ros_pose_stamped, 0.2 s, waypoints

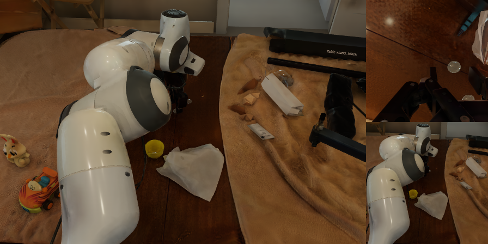R 709 -301 35, 0 1 -100, 100 7 1, 50. Camera -206 -37 892, 68 -21 -70, -31 -95 -2
pose: {position: {x: 0.7091, y: -0.3014, z: 0.0353}, orientation: {x: -0.682, y: -0.731, z: -0.005, w: 0.002}}
gripper: {position: 0.0498}

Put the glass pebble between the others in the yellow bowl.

pose: {position: {x: 0.7155, y: -0.3015, z: 0.0343}, orientation: {x: -0.692, y: -0.722, z: -0.001, w: -0.003}}
gripper: {position: 0.0497}
